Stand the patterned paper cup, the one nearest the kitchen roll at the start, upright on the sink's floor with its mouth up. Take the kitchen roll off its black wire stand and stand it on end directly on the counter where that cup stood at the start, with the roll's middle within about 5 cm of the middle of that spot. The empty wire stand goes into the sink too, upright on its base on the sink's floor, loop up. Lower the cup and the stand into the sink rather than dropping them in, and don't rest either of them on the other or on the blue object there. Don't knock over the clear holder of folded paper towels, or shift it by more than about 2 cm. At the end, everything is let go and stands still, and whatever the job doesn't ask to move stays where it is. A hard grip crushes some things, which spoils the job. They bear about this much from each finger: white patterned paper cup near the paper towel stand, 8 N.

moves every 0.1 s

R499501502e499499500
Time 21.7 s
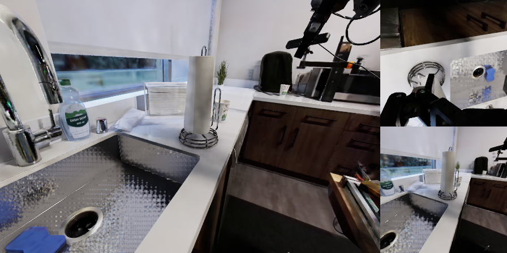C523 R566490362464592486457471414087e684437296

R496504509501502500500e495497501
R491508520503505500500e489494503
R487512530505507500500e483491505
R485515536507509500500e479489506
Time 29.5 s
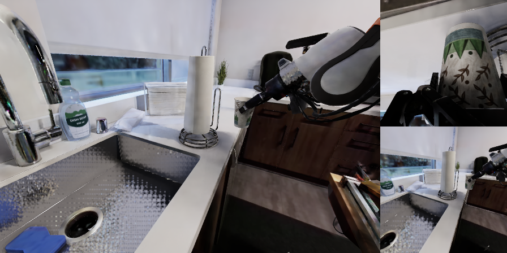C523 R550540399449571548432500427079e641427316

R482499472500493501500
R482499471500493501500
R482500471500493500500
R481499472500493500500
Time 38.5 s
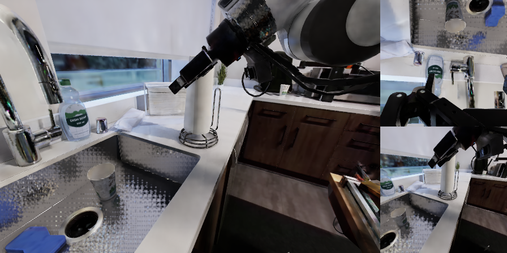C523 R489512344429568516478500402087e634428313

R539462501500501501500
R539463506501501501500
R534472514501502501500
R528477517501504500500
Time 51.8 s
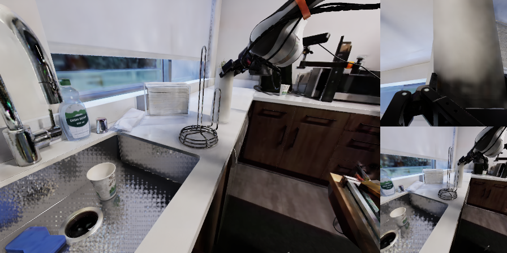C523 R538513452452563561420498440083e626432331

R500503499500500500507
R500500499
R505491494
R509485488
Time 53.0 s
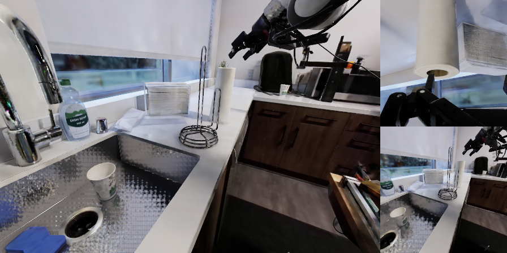C523 R541492426458570558418498443087e640427303

R484486476495502496500
R484485476496503496500
R483486477496503496500
R483486476496503496500
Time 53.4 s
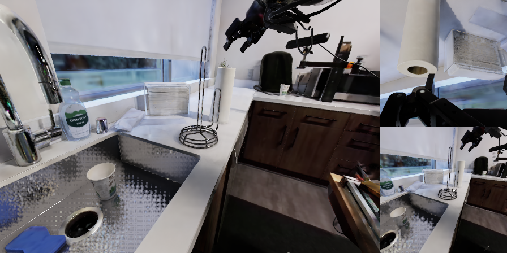C523 R534487416463575555416499445087e640427299

R483485476496503496500
R483485477496503496500e499500500
R483486477496504497500e498500502
R482486477497505499500
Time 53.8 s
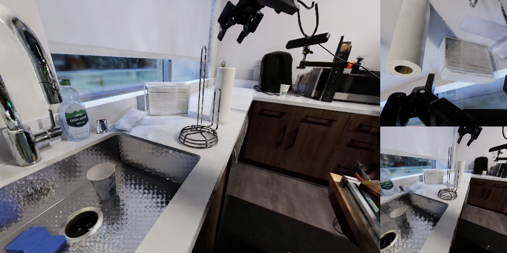C523 R526480405470580552413499450087e639428298

R481487477498506499500
R482486477497506498500
R482485478497505498500
R482485480497505498500
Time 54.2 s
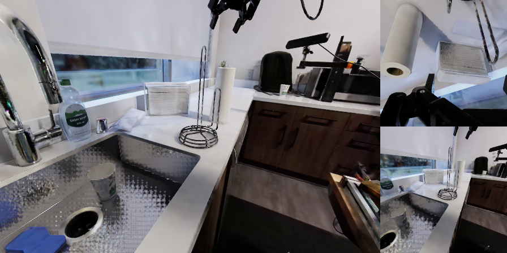C523 R519474394475583550410499456087e637428299

R489493488499503499500
R491494490499503499500
R491495491499503499500
R488493486499503499500
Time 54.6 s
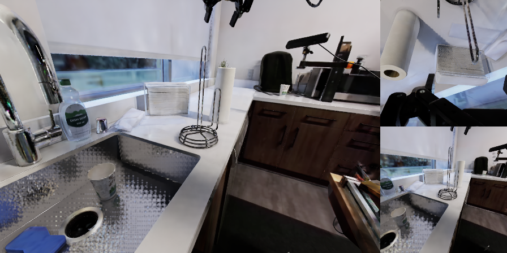C523 R514471388478584550408499460087e635428301

R491494491
R494501497499503499500
R493505499498504499500
R493505500498503499500
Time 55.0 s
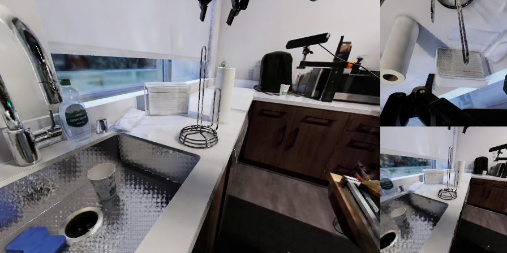C523 R511472386481585549407499464087e632428304

R494503500499503499500
R495504499499503499500
R494504498499503499500
R495503500
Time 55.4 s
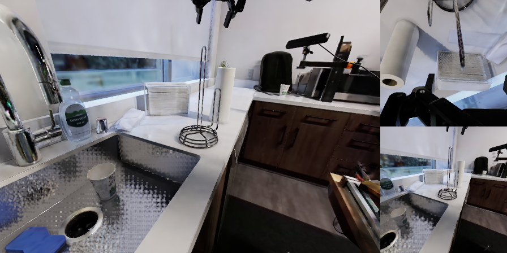C523 R509474386483586548405500467087e630428307

R497501500
hold
hold
hold
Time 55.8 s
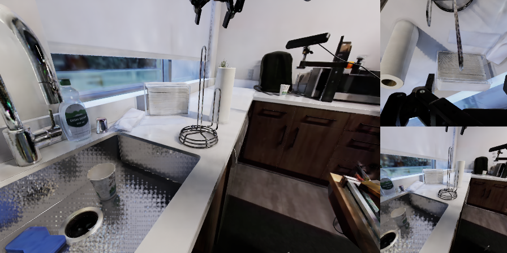C523 R509474386484586548405500468087e630428309

R499509506499500500460
R497519512499499500460
R495528517500498500460
R494528517501498500460
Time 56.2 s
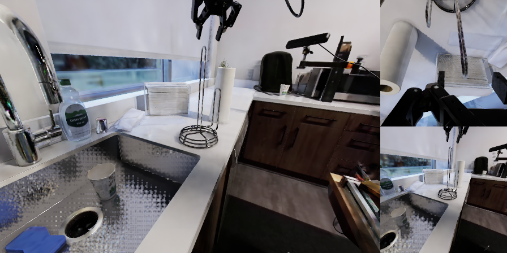C523 R507482391484587547406500466059e628429312

R495523512500499501468
R495519511500500501477
R497515509501500500487
R497512507
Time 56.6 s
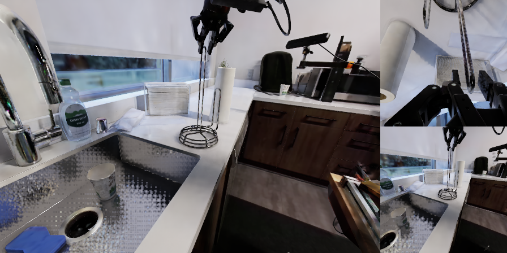C523 R506490395483587547406500466031e627429316

R498506503
hold
R499500500500500501468
R499500500500500501468
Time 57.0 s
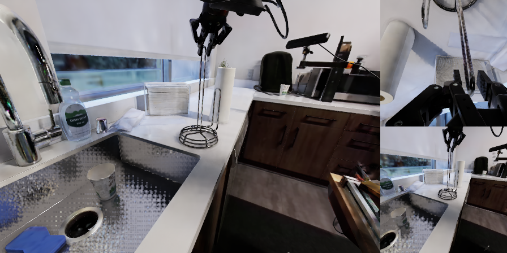C523 R505491395483587547406500466023e627429317

R500501500500500500472
R501501500500500500482
R500500500500500500492
R500500500500500500494
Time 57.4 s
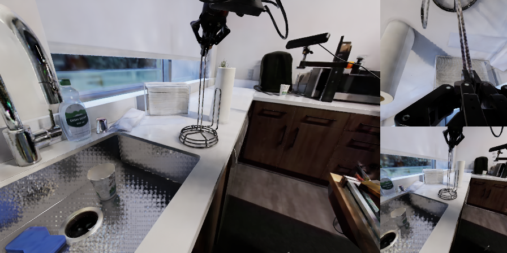C523 R506491396483587547406500466006e627429317

R500500500500500500494
R500501501500500500494
R500493500
R500486500
R500473500
R500466500
R500478499
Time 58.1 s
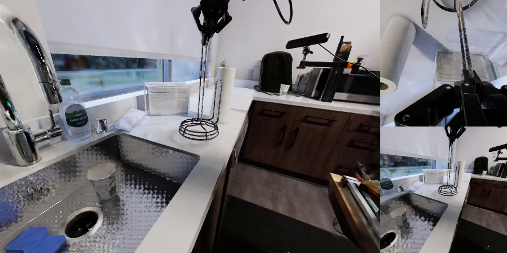C523 R506482395483586547406500466006e627429316

R500493500
hold
R499498501
R498496501
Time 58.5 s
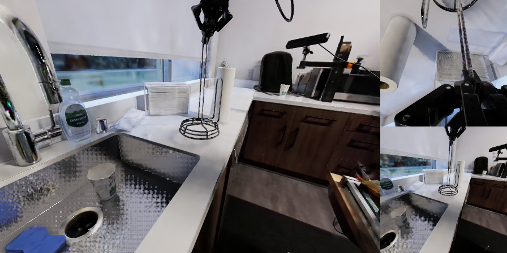C523 R506482395483587547406500466006e627429316

R499497501
R499498501
hold
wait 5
R493500491500496500494
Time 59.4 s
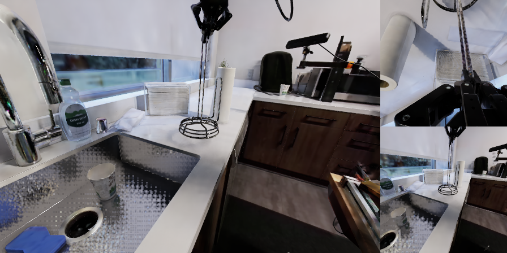C523 R506481396483587547406500466006e627429317

R485500482500492500494
R479501474499490501494
R479501474499489501494
R480502476500489500494
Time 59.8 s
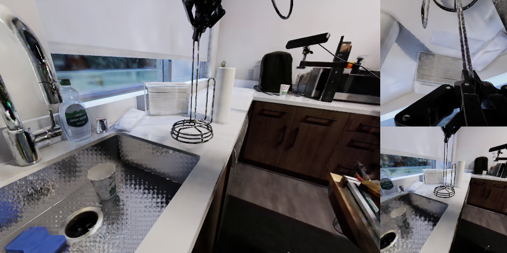C523 R497481385476587544413500451006e626429316

R479501475500489500494
R479502475500489500494
R478500475500489501494
R479501475500489501494
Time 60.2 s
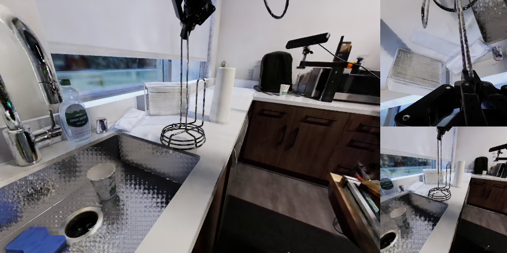C523 R489481374469586539422501437006e624430317

R479501474499489501494
R479501475499489500494
R478500476499489500494
R478500475500489500494
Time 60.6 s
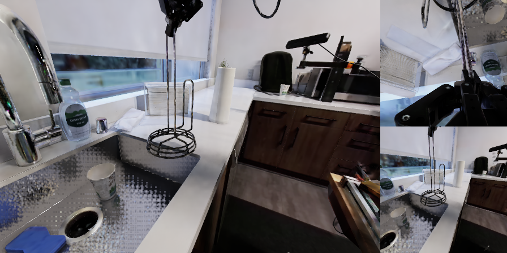C523 R480482362463587533434500425006e622431319

R479500475500489500494
R479501475500489501494
R478501475500489501494
R479507477500488501494
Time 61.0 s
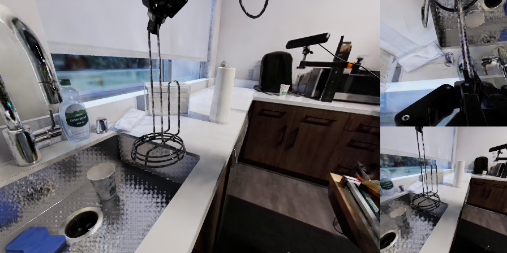C523 R471482351458587526447500415006e618433322

R479512477500486500494
R483520483500491500494
R487526487
R493531492
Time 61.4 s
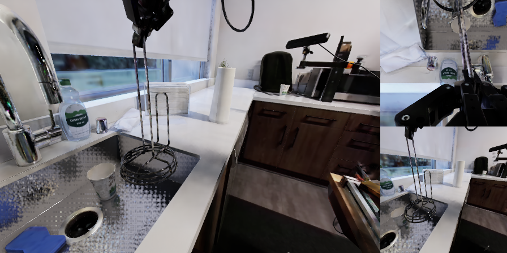C523 R466491344456587522456500410006e614435326

R495532496
R498533501500500500494
R497533500
R497533499
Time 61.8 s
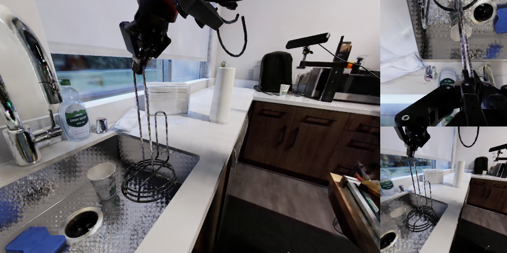C523 R465504344457587521456500410006e612437328

R497532499
R498532499501500500494
R498533499
R498519499
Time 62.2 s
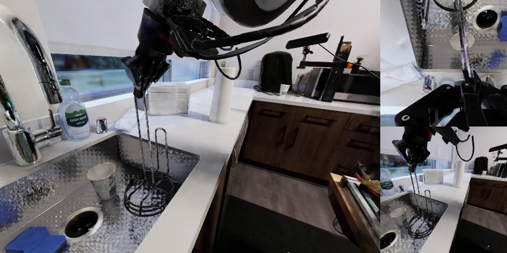C523 R464519344457588522456501410006e608439331

R498516499
R499516499500500500494
R499522498
R499513499e495502498
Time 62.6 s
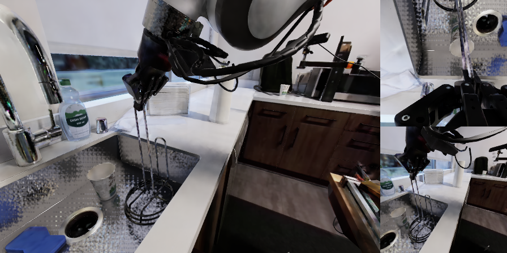C523 R463526344457588522457501410006e606441332

R499507501e497500495
R501507498
R501511497
R500510500
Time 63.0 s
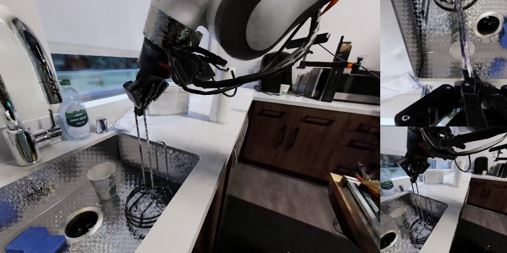C523 R463529344457588522457501410006e604442332

R499507500
R499507498500500500494
R500507498
R500507499
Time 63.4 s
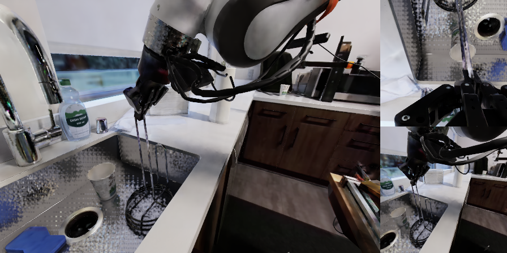C523 R463532344458588522457502410006e603443332

R500504500
hold
hold
hold
